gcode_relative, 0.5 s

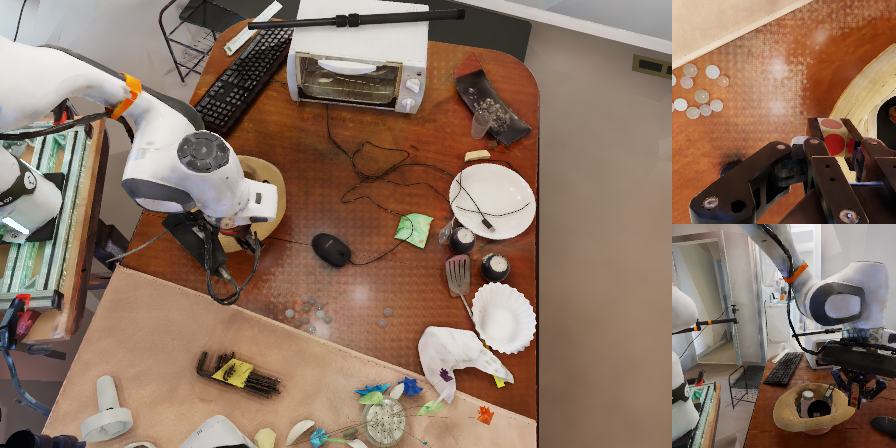R 503 -161 191, -1 2 -100, -64 77 2, 19. Camera 660 -554 1078, 4 43 -90, 100 -8 0

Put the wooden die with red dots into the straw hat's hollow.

G91 G1 X-16.0 Y55.6 Z-0.9 A0.0 B-0.2 C13.5 S0.0
